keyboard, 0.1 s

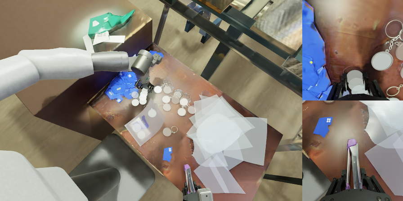R 160 751 -103, -8 71 70, 99 0 11, 29. L -29 759 333, 3 100 5, 88 0 -48, 33. Camera 773, 0 94 34, 100 0 0

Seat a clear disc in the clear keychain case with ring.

R> x9 L> a1 r7 s1 x2
